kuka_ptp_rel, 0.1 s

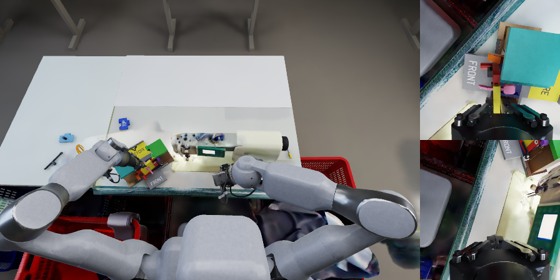R joints -92 -51 77 129 66 -34 -36, 345 -41 208, 22 26 -94, 91 30 30, 0. L joints 81 53 -21 -109 83 -22 -31, 421 330 128, 19 -19 -96, 71 70 0, 12. Camera 59 -20 1171, 43 3 -90, 2 -100 -2

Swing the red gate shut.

L: PTP_REL {A1 0.41, A2 0.02, A3 -0.19, A4 0.48, A5 1.44, A6 0.92, A7 -0.72}
L: GRIP(0.0)
